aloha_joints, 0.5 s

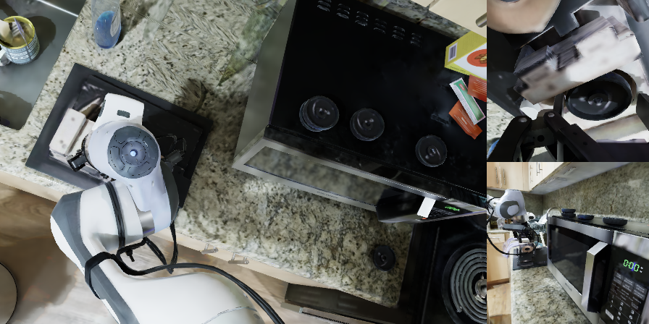R joints 10 29 12 -101 -1 150 -13, 691 271 88, 28 19 -94, -55 83 0, 74. Camera 452 208 1006, 21 -25 -95, -5 -97 24
[0.174, 0.501, 0.202, -1.771, -0.012, 2.612, -0.222, 0.84]

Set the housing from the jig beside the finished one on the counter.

[0.174, 0.502, 0.200, -1.764, -0.017, 2.602, -0.226, 0.39]
